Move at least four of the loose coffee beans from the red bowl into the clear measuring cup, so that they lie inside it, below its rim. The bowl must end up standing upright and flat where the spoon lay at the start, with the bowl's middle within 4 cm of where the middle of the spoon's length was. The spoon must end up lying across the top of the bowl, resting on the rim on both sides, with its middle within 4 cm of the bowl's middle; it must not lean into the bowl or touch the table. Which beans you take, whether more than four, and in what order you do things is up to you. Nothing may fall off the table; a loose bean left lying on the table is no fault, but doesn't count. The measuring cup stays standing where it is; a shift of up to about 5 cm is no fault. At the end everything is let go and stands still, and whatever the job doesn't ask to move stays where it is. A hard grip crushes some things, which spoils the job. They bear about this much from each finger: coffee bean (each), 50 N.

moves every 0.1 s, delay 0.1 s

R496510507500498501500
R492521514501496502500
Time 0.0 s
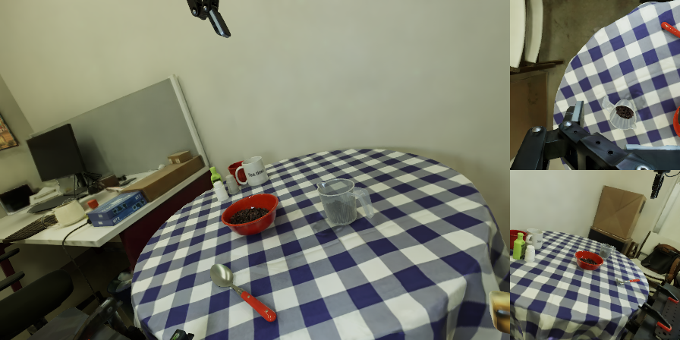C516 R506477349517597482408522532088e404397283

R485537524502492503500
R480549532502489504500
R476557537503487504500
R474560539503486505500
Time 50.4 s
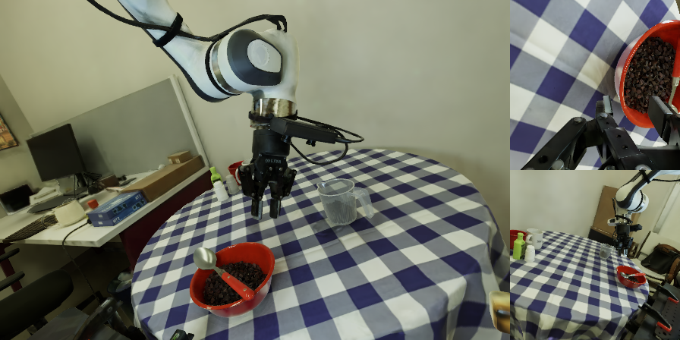C516 R486557362464589470431454444041e443418321

hold
hold
hold
hold
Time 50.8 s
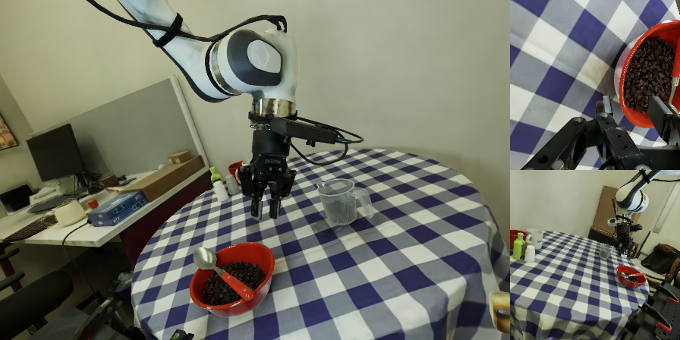C516 R486557362464588470431453444041e443418321

done
